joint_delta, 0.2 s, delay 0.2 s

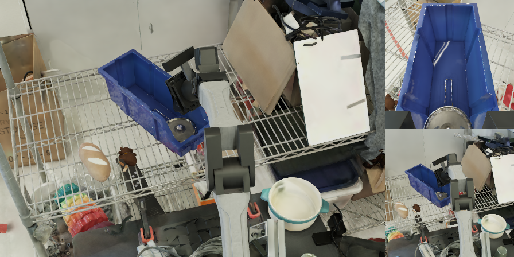R joints -6 136 123 -33 -29 -26, 597 -1 130, 65 41 -64, 53 -85 -1, 26. Camera -358 177 1116, 65 -15 -74, -22 -98 0

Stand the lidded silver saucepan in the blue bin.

R469403392462492460501
